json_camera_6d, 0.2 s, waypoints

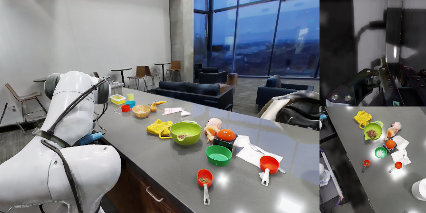R -473 338 1059, 7 94 32, -75 27 -61, 18. Camera 526, -7 -94 -33
{"arm": {"position": [-0.473, 0.338, 1.059], "rotation": [0.660, 0.195, -0.725, -0.747, 0.266, -0.609], "gripper": 0.018}}

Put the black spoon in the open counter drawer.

{"arm": {"position": [-0.474, 0.338, 1.061], "rotation": [0.674, 0.198, -0.712, -0.735, 0.275, -0.620], "gripper": 0.000}}
